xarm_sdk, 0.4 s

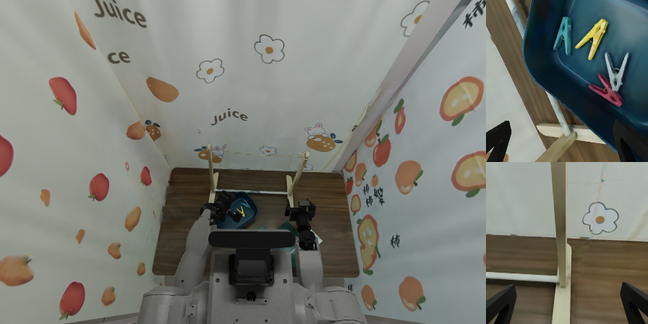R 450 -234 159, 94 2 -34, 3 -100 1, 89. L 442 106 134, 47 -27 -84, -73 41 -54, 89. Camera 45 13 1304, 47 2 -88, 2 -100 -1
right.set_servo_cartesian([450.4, -233.6, 159.0, 178.6, -69.9, 2.9])
right.set_gripper_position(840)
left.set_servo_cartesian([441.7, 106.4, 133.7, -147.3, -0.3, -119.6])
left.set_gripper_position(843)

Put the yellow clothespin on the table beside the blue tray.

right.set_gripper_position(838)
left.set_servo_cartesian([438.6, 93.8, 123.9, -146.9, -0.2, -125.6])
left.set_gripper_position(463)
